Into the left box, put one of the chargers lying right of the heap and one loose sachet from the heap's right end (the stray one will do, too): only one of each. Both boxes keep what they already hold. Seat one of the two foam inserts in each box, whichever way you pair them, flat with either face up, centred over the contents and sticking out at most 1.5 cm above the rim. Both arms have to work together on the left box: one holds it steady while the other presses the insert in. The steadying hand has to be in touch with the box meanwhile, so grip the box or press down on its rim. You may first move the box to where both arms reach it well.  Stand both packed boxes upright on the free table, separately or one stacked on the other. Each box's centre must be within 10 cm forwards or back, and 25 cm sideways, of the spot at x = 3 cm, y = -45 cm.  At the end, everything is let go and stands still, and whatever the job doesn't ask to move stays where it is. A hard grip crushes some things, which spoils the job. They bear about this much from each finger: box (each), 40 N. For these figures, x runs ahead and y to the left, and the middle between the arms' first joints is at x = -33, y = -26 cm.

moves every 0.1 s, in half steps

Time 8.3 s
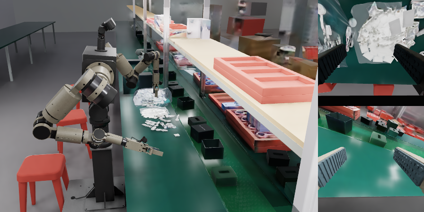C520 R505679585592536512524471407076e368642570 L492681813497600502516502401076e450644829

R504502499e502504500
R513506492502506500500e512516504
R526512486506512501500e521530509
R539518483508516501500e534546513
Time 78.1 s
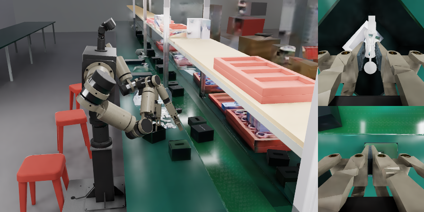C520 R531675643543590507515501401000e481652600 L492703690497596472401500512020e459644762

L500500500500500500505
hold
hold
hold
L500470500
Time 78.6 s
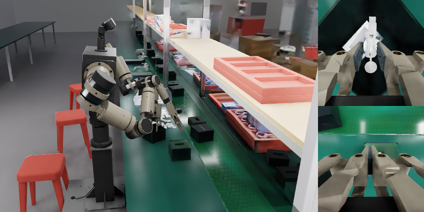C520 R531675643543590507515501401000e481652600 L492702690497596472401500512024e459643762

L500440500
L502432498
L502430498
L518442513500500498529
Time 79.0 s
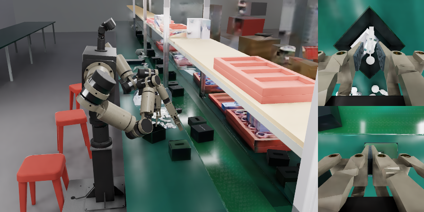C520 R531675643543590507515501401000e481652600 L492688691497596472401500512028e463637761

L534450529500500498529
L521474519500500500519
L506494503
hold
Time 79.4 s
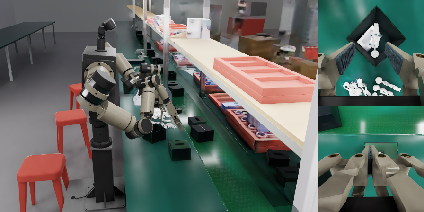C520 R531675643543590507515501401000e481652600 L496683694497596473401501512052e465634763

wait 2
L517506509498496500500e503502508
L562524531496488497500e508504527
L617542568495480493500e515502549
L658550608494472487500e520500568
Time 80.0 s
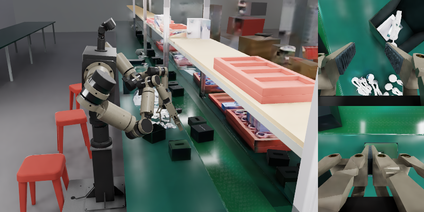C520 R531675643543590507515501401000e481652600 L515689704505595469400505500052e467634771

L679548645497468481500e519496580
L683540674499466478500e516492581
L660528681501468478500e513490577
L618516661503476482500e507490562
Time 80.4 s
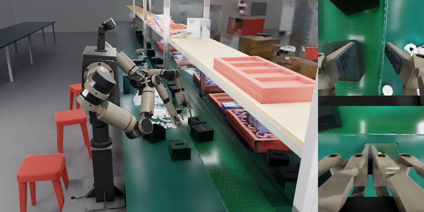C520 R531675643543590507515501401000e481652600 L551697740527592472405521477052e471633786

L566506601502488488500e503494537
L523500536501496496500e500500514
L503500507
hold
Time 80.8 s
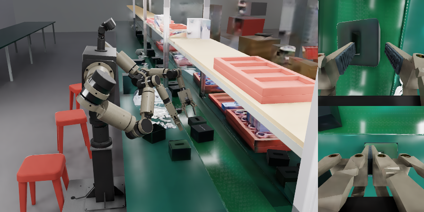C520 R531675643543590507515501401000e481652600 L557697749531591473407524474052e471632790

hold
hold
L502506500
L506512501
L506514499
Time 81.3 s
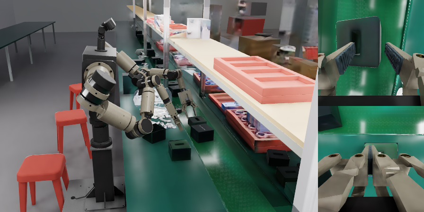C520 R531675643543590507515501401000e481652600 L557699749531591473407524474052e471631789

L502508498
L502506498
L502510498
L503508496
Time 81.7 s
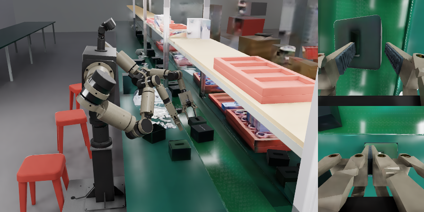C520 R531675643543590507515501401000e481652600 L558701748531591473407524474052e472630789

L503508496
L502508498
L502508498e503496508
L502504498e503496508
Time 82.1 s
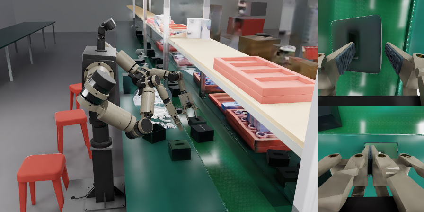C520 R531675643543590507515501401000e481652600 L559703748531591473407524474052e472629788

L502504500
L500504498
L500504498
L502506498
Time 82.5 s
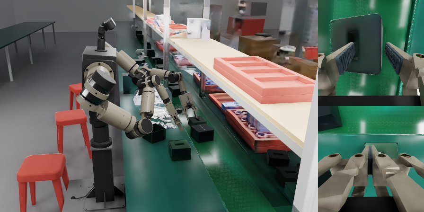C520 R531675643543590507515501401000e481652600 L559704748531591473407524474052e473629788

L502504498
L500504498
L500504498
L502504498
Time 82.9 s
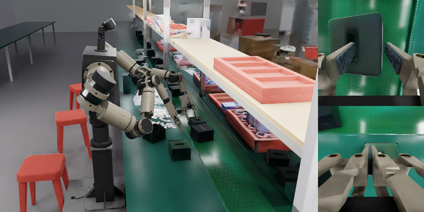C520 R531675643543590507515501401000e481652600 L559705747531591473407524474052e473628787

L502504498
Le501498508
L500504498e503498508
L502504500
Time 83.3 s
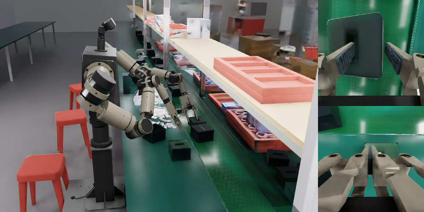C520 R531675643543590507515501401000e481652600 L559705747531591473407524474052e473627787

L502504500
hold
hold
hold
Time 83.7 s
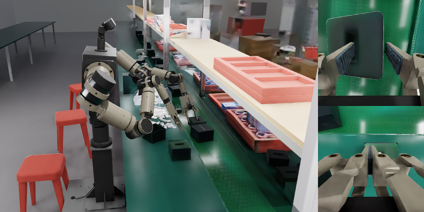C520 R531675643543590507515501401000e481652600 L560706747531591473407524474052e474626787

hold
L500500500500500500460
L500500500500500500460
L500500500500500500460
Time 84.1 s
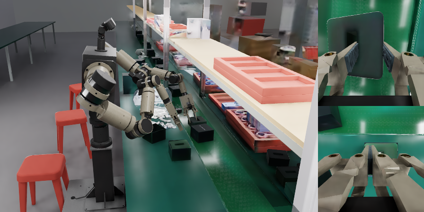C520 R531675643543590507515501401000e481652600 L560706747531591473407524474038e474626787

L500500500500500500463
L500500500500500500463
L500500500500500500463
L500468500
L500436500
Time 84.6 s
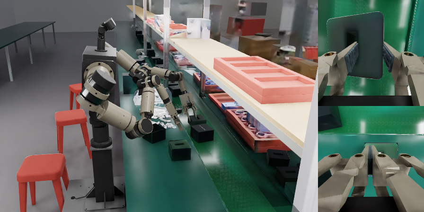C520 R531675643543590507515501401000e481652600 L559701747531591473406524474038e473627789

L473436494498516498490
L443440486496532497490
L435446487496534497490
L437446487496534497490
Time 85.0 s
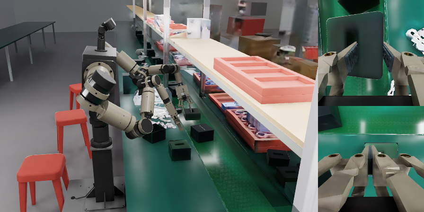C520 R531675643543590507515501401000e481652600 L548687744525590465403525495038e471631798

L437446487496536497490
L437444487496536497490
L467472493498518500490
L494494499
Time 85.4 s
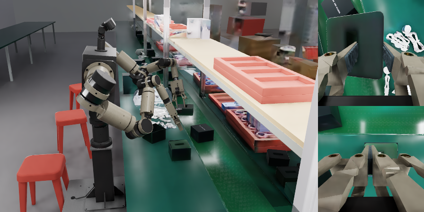C520 R531675643543590507515501401000e481652600 L538679742519589459404526513038e471631802

hold
hold
L481504467500512500490e500504488
L424510382498544500490e503510454
L359510306494578497490e502514419
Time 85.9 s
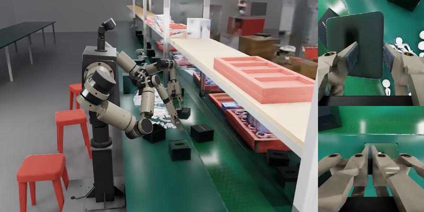C520 R531675643543590507515501401000e481652600 L526680724508588454411527536038e471632796

L322500292490592497490e498512405
L322490320488584496490e495506410
L377488389490554497490e495502441
L451494461496520497490e497502477
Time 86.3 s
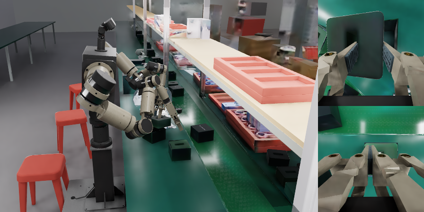C520 R531675643543590507515501401000e481652600 L496679693486585450439533572038e470633781

L493500495
hold
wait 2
L490502503
L479504507500500502490
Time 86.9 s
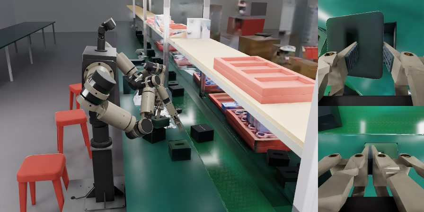C520 R531675643543590507515501401000e481652600 L494679693486585450439533572038e470635781

L477506509
L478506509500500502490
L481506507e485526494
L483506506500502502490e483526489
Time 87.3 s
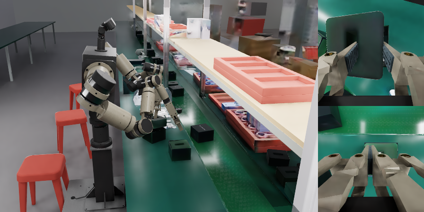C520 R531675643543590507515501401000e481652600 L489680695485585450439532573038e467639782

L483504504
L490502503
L496506501
L500510500
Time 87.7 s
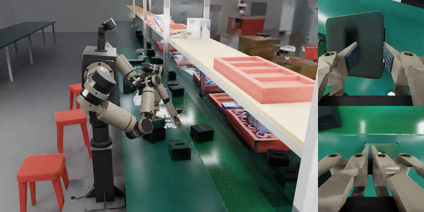C520 R531675643543590507515501401000e481652600 L487681695484585449439532573038e466641782

L500512500e489512490
L500512500e490514488
L498506498
L499502504
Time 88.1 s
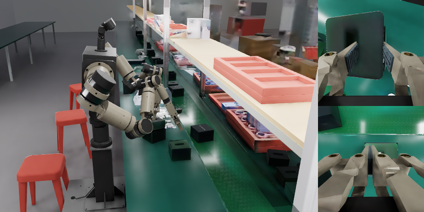C520 R531675643543590507515501401000e481652600 L488683696484585450439532573038e465643781

L501502508
L501502506
L501500504
L501500506
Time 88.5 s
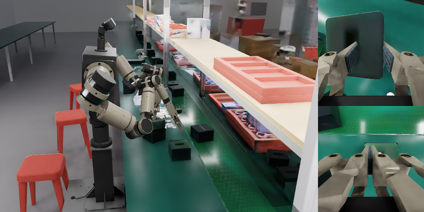C520 R531675643543590507515501401000e481652600 L488683697484585450439532573038e464643781

L501502506
Le495506493
L498502500504500501490e496504487
L498504498
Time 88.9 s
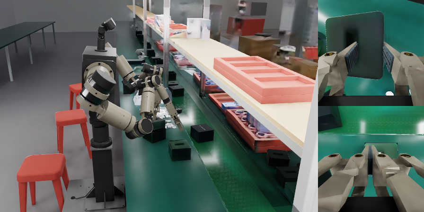C520 R531675643543590507515501401000e481652600 L488684697484586451439531573038e464644780

L500504498504500501490
L500504500506500499490
L500504500506500499490
L500502498504500499490
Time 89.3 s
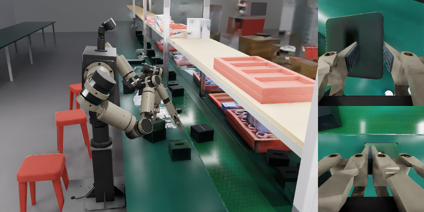C520 R531675643543590507515501401000e481652600 L488685697484588454439528574038e465642779

L500502498504500499490
L500504498506500499490
L500504498
L500504498506500501490
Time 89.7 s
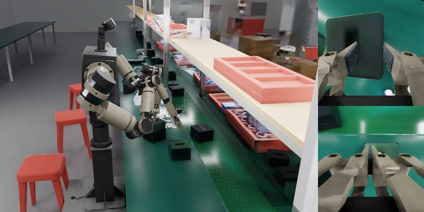C520 R531675643543590507515501401000e481652600 L488686697485589458440526575038e465641777

L500504498506500501490
L500502498504500499490
hold
hold
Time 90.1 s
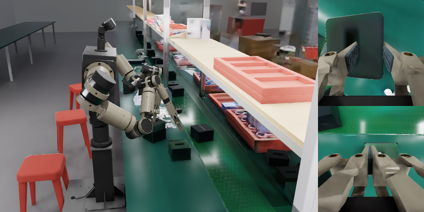C520 R531675643543590507515501401000e480652601 L488686697485590460440524576038e466640775

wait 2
R489506508504502503500e496504501
R460520526512504512500e485512506
R426534548521508521500e474520510
R400540562526512530500e463526515
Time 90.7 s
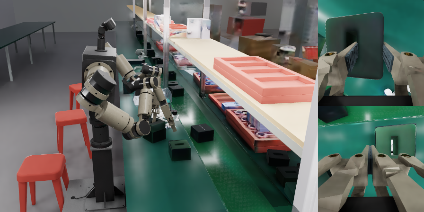C520 R520680651533593516509514401000e476655602 L488686697485590460440524576038e466640775

R379538567529512537500e457528518
R373530564527514538500e455528516
R387520554521514537500e460522514
R407510541516510531500e466516511
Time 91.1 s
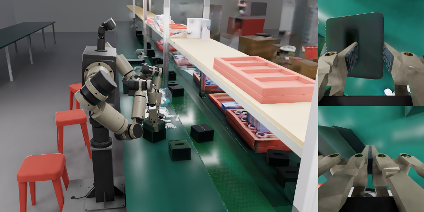C520 R494686664509595531492532406000e468660605 L488686697485590460440524576038e466640775

R442502524510506518500e479510507
R481500507503502507500e492504501
hold
hold
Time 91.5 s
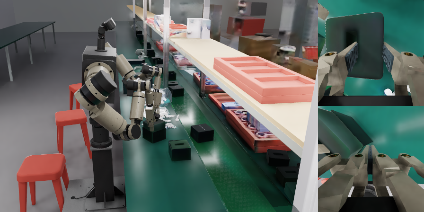C520 R489686666504594534489534407000e466661606 L488686697485590460440524576038e466640775

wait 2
R500512512e494504497
R504536531e488508496
R502540529500498500500e487508494
R500520512e494504497
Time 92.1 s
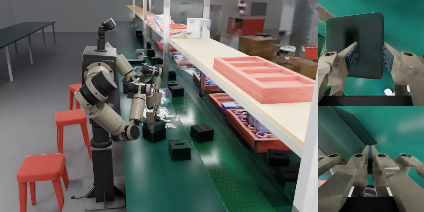C520 R490691671504594534490534407000e464662605 L488686697485590460440524576038e466640775

R500504500
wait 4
R500502500
hold
Re514496486
Re519496483
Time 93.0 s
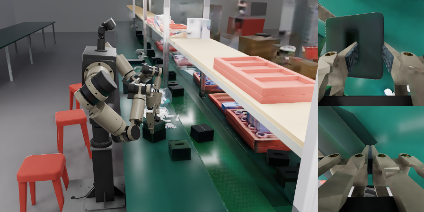C520 R490692671504594534490534407000e465662604 L488686697485590460440524576038e466640775

R502502498
hold
R498502502
hold
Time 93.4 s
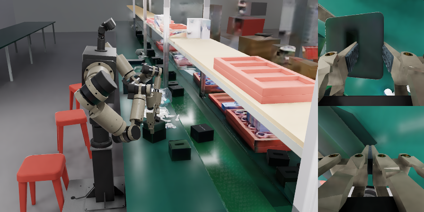C520 R490692671504594534490534407000e466662603 L488686697485590460440524576038e466640775

R500502500e516496484
Re517494482
R500500500
R500500500
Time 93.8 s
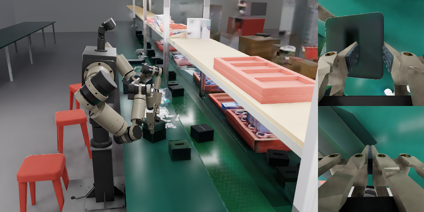C520 R490692671504594534490534407000e468661602 L488686697485590460440524576038e466640775

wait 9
R500502500
hold
hold
hold
hold
L500504498503500505490
L502506498507500509490
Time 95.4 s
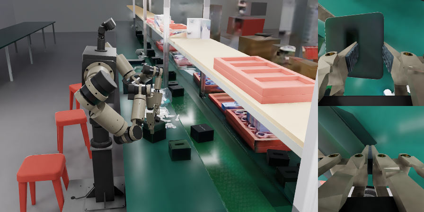C520 R490692671504594534490534407000e468661601 L488687696483591462439521576037e466639774

L502508498505500505490
L500508498
L500510500
L500512500
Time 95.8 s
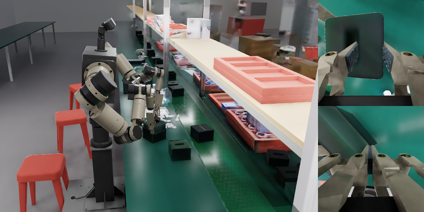C520 R490692671504594534490534407000e468661601 L488689696482591463439519577037e466638773

L500506500500500500514
L500502500498500500510
L500500498498500500508
hold
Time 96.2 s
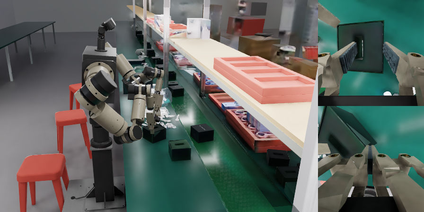C520 R490692671504594534490534407000e468661601 L488689696482591463439519577046e466638773

hold
hold
L500472500
L500446500
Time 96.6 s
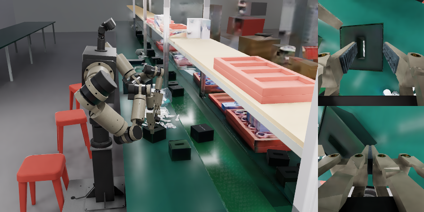C520 R490692671504594534490534407000e468661601 L488685696482591463439519577046e467637773

L502466498
L500492500
hold
hold
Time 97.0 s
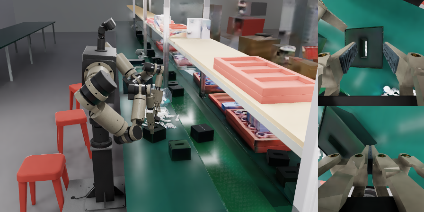C520 R490692671504594534490534407000e468661601 L488682696482591463439519577046e467636772

hold
L509514483497500495500e497504495
L523538455492500487500e491514493
L521540453492500487500e489516492
L507520481497500493500e494508497
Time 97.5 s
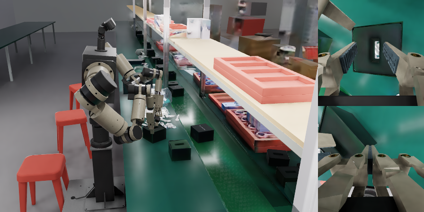C520 R490692671504594534490534407000e468661601 L492688689489590458440528575046e466638771

L500504498
hold
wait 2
L500502500
L500504500
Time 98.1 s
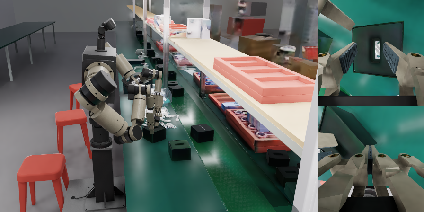C520 R490692671504594534490534407000e468661601 L492689689490590458440528575046e466638772

hold
L500504500
L500506500
Re511496492 Le491508491
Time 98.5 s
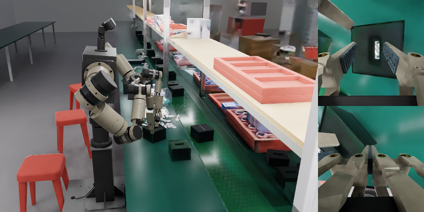C520 R490692671504594534490534407000e468661601 L492690689490590458440528575046e466639771

Re512496490 Le492510489
R500500500 L500500500
L500500500
R500498498
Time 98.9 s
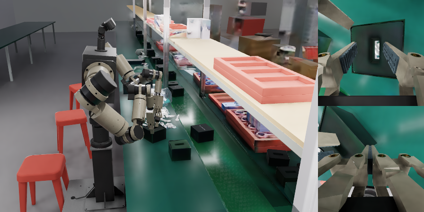C520 R490692671504594534490534407000e470660600 L492690689490590458440528575046e465640770

R500496498
hold
hold
L500502500
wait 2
L500488500
